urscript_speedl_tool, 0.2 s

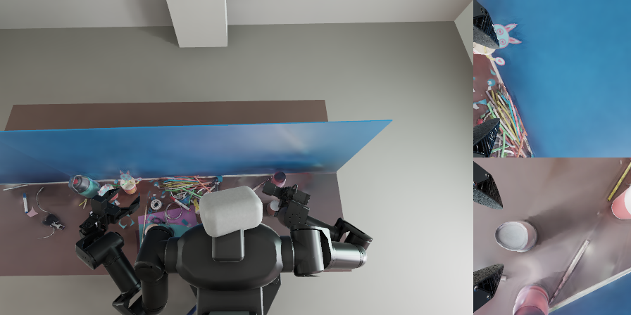R 188 1260 245, -15 99 6, 37 0 93, 78. L -482 1141 283, 28 57 77, 93 2 -36, 92. Camera 1380, -1 93 36, 100 1 0

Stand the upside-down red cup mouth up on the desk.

speedl(in_tool([-0.004, 0.007, -0.005, -0.01, 0.01, 0.03]), a=5) # right
rq_move(43) # right
speedl(in_tool([0.000, 0.000, 0.000, 0.00, 0.00, 0.00]), a=5) # left
rq_move(0) # left
